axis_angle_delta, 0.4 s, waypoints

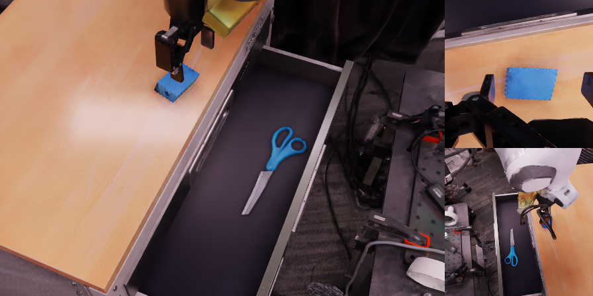R 559 52 85, 1 3 -100, 20 98 3, 80. Camera 313 591 713, 19 -53 -83, -94 -34 0

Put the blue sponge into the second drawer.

position: 2.3 -0.7 -0.1; rotation: -0.25 0.08 -0.97 6.8; gripper: 8.0
